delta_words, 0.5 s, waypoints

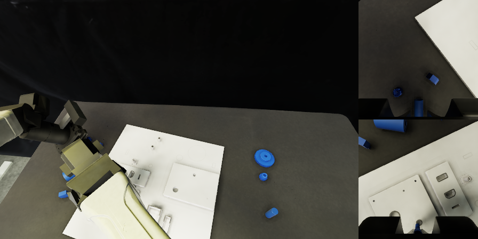R -167 514 135, -28 93 25, 67 0 74, 10. L -359 551 313, 40 86 32, 63 0 -78, 26. Camera 569, -2 78 63, 100 3 0

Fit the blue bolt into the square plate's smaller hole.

R right 3 down 3 away 1 cw 1 close 10 L right 0
